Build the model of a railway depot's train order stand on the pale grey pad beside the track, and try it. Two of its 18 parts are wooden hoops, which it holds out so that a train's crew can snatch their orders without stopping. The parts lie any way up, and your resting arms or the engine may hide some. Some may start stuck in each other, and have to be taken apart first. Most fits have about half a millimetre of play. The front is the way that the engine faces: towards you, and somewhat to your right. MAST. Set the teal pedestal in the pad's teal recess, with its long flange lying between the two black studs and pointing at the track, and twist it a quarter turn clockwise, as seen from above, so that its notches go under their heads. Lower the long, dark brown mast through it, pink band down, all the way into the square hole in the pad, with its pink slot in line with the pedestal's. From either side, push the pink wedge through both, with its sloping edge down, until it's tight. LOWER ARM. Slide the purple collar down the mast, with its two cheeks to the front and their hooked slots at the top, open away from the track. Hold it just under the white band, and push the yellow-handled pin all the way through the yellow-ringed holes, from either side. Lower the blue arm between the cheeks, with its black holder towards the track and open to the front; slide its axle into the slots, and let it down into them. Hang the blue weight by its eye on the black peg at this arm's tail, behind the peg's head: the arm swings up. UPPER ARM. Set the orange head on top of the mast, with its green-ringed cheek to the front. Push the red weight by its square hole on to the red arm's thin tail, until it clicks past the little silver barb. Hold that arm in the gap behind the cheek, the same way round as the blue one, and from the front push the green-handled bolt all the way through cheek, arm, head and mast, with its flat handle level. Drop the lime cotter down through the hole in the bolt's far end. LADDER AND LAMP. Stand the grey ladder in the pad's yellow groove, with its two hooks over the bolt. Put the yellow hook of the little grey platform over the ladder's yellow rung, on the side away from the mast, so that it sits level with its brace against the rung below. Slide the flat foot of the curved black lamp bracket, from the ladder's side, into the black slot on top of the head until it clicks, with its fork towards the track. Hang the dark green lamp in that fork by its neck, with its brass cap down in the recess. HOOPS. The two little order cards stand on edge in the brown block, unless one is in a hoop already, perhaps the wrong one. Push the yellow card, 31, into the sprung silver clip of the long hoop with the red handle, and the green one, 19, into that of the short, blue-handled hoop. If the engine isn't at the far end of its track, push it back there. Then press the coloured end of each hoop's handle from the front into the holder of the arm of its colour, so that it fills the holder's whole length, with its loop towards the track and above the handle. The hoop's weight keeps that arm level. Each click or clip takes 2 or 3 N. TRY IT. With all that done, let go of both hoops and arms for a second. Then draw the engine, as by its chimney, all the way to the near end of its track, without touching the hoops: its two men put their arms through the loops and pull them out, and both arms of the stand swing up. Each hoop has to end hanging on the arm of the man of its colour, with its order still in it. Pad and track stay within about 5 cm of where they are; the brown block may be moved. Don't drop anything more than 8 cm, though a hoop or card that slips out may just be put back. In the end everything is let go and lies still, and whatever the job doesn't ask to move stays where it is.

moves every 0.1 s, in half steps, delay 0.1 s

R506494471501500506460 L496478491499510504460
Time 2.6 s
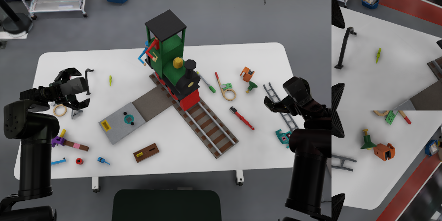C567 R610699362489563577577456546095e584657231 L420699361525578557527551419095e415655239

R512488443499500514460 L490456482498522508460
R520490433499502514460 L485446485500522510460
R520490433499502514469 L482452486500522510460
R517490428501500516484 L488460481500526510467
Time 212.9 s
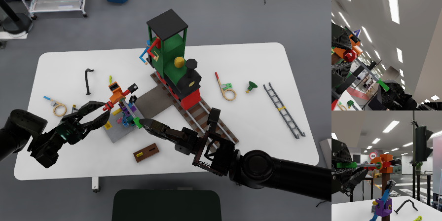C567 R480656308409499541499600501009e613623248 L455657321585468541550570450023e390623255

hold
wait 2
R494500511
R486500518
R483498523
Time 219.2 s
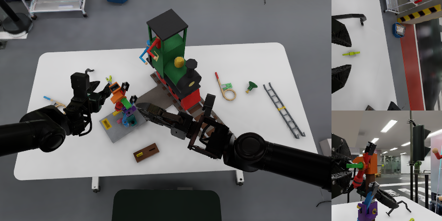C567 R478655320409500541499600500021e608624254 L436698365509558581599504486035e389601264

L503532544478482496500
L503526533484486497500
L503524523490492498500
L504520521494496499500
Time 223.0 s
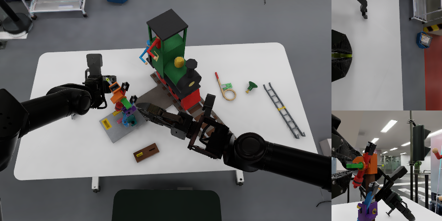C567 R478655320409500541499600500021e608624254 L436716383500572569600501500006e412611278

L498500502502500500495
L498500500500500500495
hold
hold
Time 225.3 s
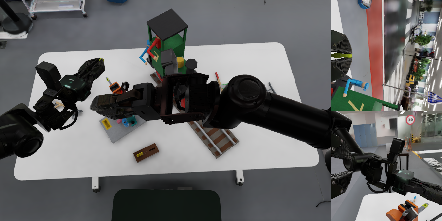C567 R455628305406535502535594494021e595612273 L443660367540523589592485463006e378600249

R479568485496490491500e464544505 L507464475518512490495
R482568486495492495500 L507470475518512491495
R487568493498494498500 L505470476520510492495
R489570492498496498500 L507476477518512491495
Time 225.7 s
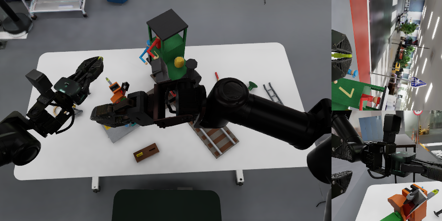C567 R451641303408540496540592495021e589618274 L445652362549507587587484453006e377602247

R489574492497496495500 L509480475516512491495
R490574490497494495500e475536493 L509480477518512490495
R491572492497496495500e475536493 L513482476518512490495
R493540494 L512486472523514488495
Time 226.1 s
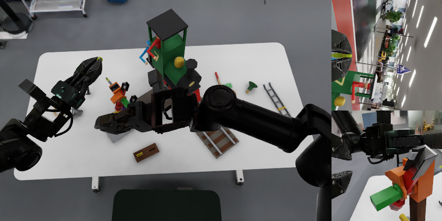C567 R450655302410543493543590495021e586623273 L447646357556492582581485443006e378606247

R496510497 L515482466527516487495
L513492466527518487495
L513492466526518485495
L508498481514510491495
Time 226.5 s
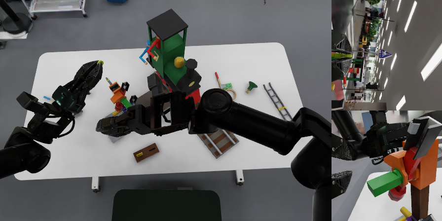C567 R449659301410543492544590494021e584625273 L450641350564470571572490431006e382614250

L510498484512508492495e517538497
L508488483518508491495e519542496
L506494483516508491495
L505498487509506494495
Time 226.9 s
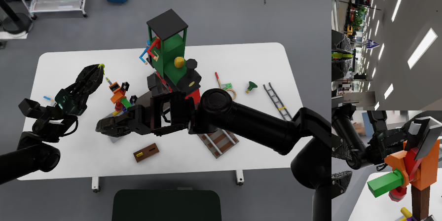C567 R449659301410543492543590494021e584625273 L452640346567459562566495425006e386622251

L502502492507504495495
L504508493507504495495
L506512493507504495495
L506512491507504495495e522540490
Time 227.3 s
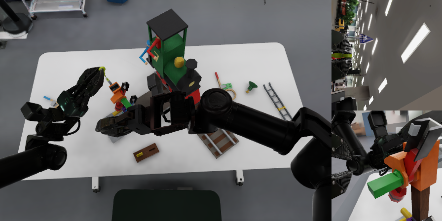C567 R449659301410543492543590494021e584625273 L452640344568453557563497422006e390627251

L501508494507502497495e515532487
L498506498
hold
hold
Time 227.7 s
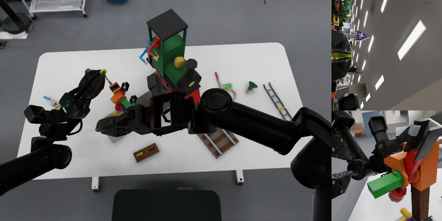C567 R449659301410543492543590494021e584625273 L453642343568450554562499421006e392631250

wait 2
L502506502
L502512502498500500495
L502514502
L500514500
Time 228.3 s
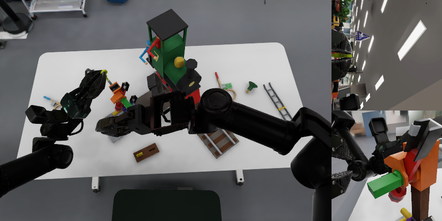C567 R449659301410543492543590494021e584625273 L453643343568451554562498421006e393632250

L500514500
L500514500
L500508502e504514489
L500504502e500510490
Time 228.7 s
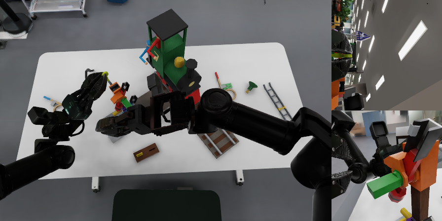C567 R449659301410543492543590494021e584625273 L453646343568451554562498421006e394634250

hold
hold
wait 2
L500504500
L500508498
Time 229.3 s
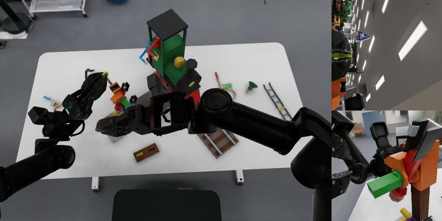C567 R449659301410543492543590494021e584625273 L453646343568451555562498421006e395635249

L500510498
L500510500
L500506500
hold
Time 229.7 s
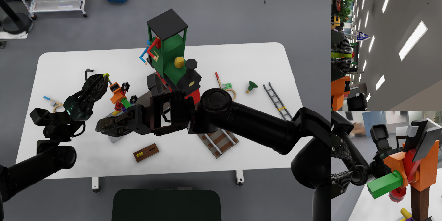C567 R449659301410543492543590494021e584625273 L453648343568451555562498421006e396636249

hold
hold
R527508506503498496525 L500500500500502500514
R556516514506498491525 L500500500500502500514
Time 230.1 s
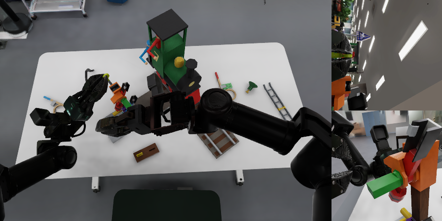C567 R450659301410543491544590495024e585625273 L453648343568451554562498421006e396636249

R576524526509502487520 L500500502500500500512
R553518519506502491508 L500500500500500500505
R552516515506500491500
R562518515506498489500
